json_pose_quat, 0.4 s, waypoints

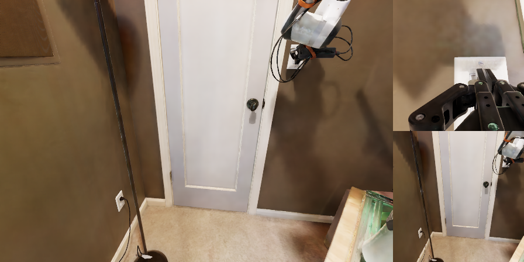R 627 484 1131, 61 47 -63, -61 79 -1, 3. Camera -418 133 1171, 62 67 -40, 73 -68 -1
{"arm": {"position": [0.627, 0.484, 1.131], "rotation": [0.407, -0.294, 0.854, 0.137], "gripper": 0.003}}

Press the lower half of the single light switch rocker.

{"arm": {"position": [0.576, 0.443, 1.161], "rotation": [0.397, -0.301, 0.856, 0.141], "gripper": 0.062}}
